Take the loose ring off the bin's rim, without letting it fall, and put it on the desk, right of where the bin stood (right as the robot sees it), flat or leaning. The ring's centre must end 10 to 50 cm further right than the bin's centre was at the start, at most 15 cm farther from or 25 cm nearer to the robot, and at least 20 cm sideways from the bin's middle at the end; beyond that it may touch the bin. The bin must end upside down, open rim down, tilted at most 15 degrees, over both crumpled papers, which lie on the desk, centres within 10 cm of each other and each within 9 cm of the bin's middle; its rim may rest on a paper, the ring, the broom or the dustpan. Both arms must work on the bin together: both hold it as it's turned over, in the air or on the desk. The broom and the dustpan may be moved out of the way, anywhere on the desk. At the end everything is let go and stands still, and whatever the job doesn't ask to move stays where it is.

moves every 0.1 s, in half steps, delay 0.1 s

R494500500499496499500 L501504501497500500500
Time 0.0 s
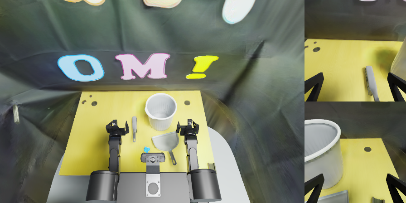C556 R551773389498537593600502501099e565783273 L435769388497533594600499504099e428784271

R490498502498490496500 L500510503
R476496505500480492495 L507520507489500500500
R468496508498472487495 L515532511484500499500
R462492511498466485491 L521538519482498499495
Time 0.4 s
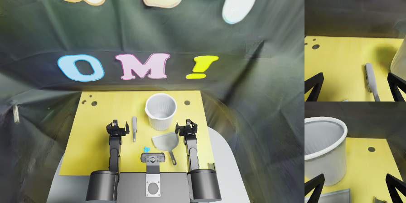C556 R547773388491538592599499511096e567783273 L436772388497537593600499504099e428784272

R460486517498464485493 L524544522476498500495
R460492517496464483491 L528550526474500498494
R460496517496464483493 L528550526474500498500
R458498516495462485491 L526554524472500498495
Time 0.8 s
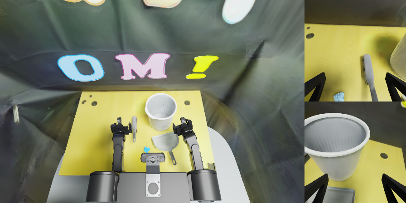C556 R538771390471541586593490536083e577780280 L440781391496552585600499505092e432784278

R460498517495464485493 L529554524472500498500
R462498517496466483491 L528554526473500500495
R461498516496464483493 L529554524473500500500
R462500514495464482491 L528556523473498500495e503492549
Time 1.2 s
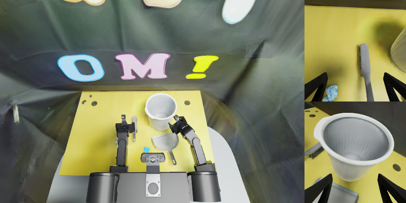C556 R527770391453547575578482560070e584775291 L446791395497567574600498506086e435784286

R467498518495464482494 L528554523472500498500e501490552
R464498518495464485491 L528556523472502501495
R467500518496468483494 L521552525473500500500
R486504515495482487500 L522536515482500499500
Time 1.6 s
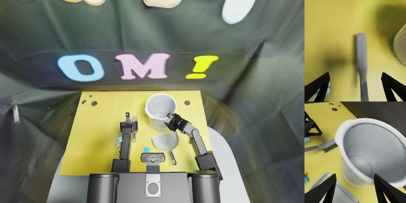C556 R517769393440554560557476579058e588770304 L451802399497580560600499507079e437782295

R486504512495482490493 L518530513486500501500
R485506511497480489495 L512532511483500501500e490488534
R484502515497480489500 L515532514483500501500e487486540
R495498512498488493500 L508516512490502502500
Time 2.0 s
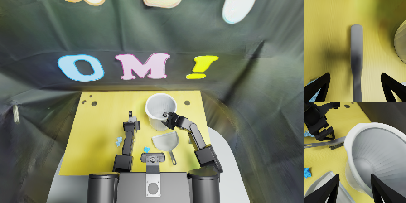C556 R511769393435558549543474587050e588765313 L455808401498586551600498507078e439781301

R498504511497492492495 L490514507492500503495
R496506507497488492495 L490516505492498503495
R491500510497488494500 L493514507492498503500
R493496513497490494500 L498510509493500502500
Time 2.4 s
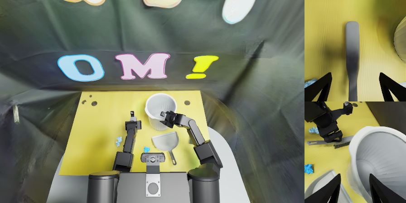C556 R508769394434562543534474590045e588762318 L457811402498589546600499507073e439780305

R492500509497490494500 L499508507493500502500e484490520
R493502510497492494500 L499510507493500502500e482490522
R493500510497490494500 L495510509494502503500
R496500507498494496500 L486506506
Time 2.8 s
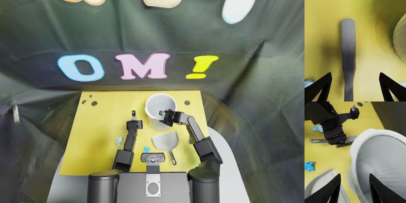C556 R507769395433565537526474593045e587759323 L459813403499590543600498507073e438778307

R500498508 L487502505
L489500503
L489500503
L489498503
L489498503
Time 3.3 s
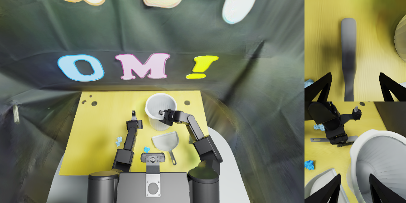C556 R506769395433566536524473593045e587758324 L459814403499591542600499507073e438778308

L489498503
L493500502
hold
hold
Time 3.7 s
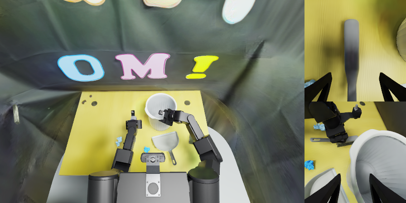C556 R506769395433566536524474593045e587758325 L457814404498591542600499507073e437778309

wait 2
R499504501 L499506501
R494508503 L499512504
R486518506 L497526506499498501495
R479524508 L496536507499498501495
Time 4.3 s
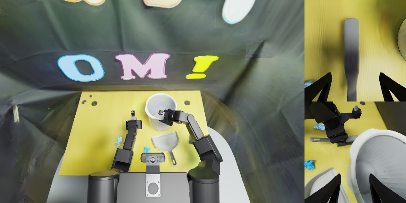C556 R506770396434566536524474593045e587758325 L457815404498591541600499507072e437778309

R472528507 L496546507499498499494
R475530507 L497552506499496499500
R480530506 L496552504
R483528504 L496548504e495492517
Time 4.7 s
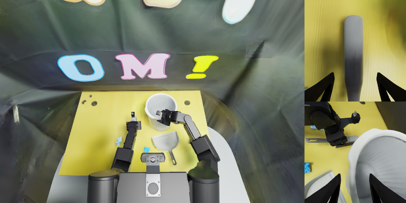C556 R503774398434566536524473593045e584759326 L455824406496591542600501508065e437777311

R489520500 L502534504e494492516
R491516498 L497520503497500503500
R494510497500500500495 L494510503499498501495
R493508496499500501495 L499504501500498500495
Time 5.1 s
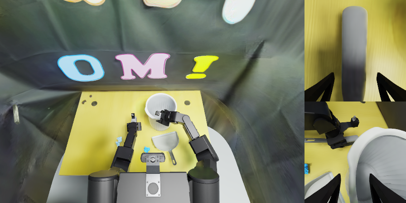C556 R501777399434566536524473593044e582760326 L455830406496591540600500510064e437776313

R494508495500500500491 L500500500501500499491
R494508495500500500491 L501498501501500499491
R494508495499500499491 L499498501501500501491
R494506495499498501491 L499498501501500501491
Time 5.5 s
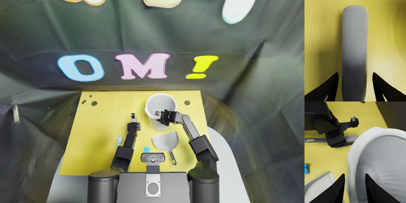C556 R501777399434566536524473593031e582760326 L455830407496592540599500510051e437776313

R494504495499498501491 L500498500501500499491
R500506497499500499491 L500500500500500500491
R500504500500500500491 L500500500500500500491
R499502499500500500492 L501500499500500500491
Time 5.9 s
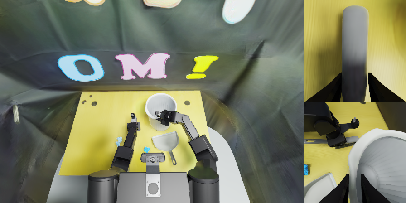C556 R501777399433565536524473593016e582760326 L455830407496591540599500510037e437776313

R501504499499500499494 L500500500500500500491
R500502497500500500494 L501502499500500500495
R501502499500500500495 L500502500500500500495
R501502499500500500495 L503500500500500500495
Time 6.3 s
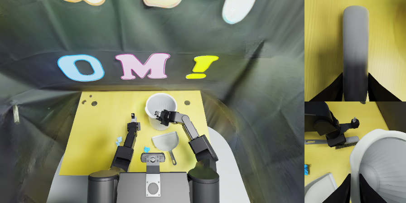C556 R500777399433565536524473593013e582760326 L455830407496591540599500510034e437776313

R501496499500500500506 L500494500500500500505
R501490499 L501490499
R501470499 L500476500
R500452500 L499466501
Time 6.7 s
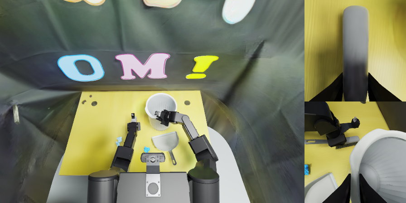C556 R500777398434566535524475594013e582760326 L456829406497592540599499510034e436776313

R499438504 L499458504
R499428507506500503500 L494460503
R498430511509500502500 L496468502
R500440511511500502500 L497478500e485496502
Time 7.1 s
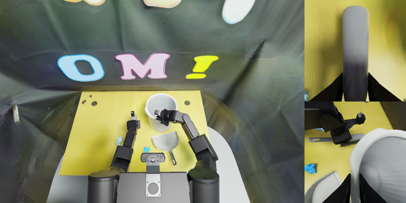C556 R500772397435568533524478595013e582759327 L456822407498592540599498510034e436776313

R500458508509498502500 L499490499e485496502
R502466507507498504500 L496496499
R502468510506500503500
R502470510507500501500
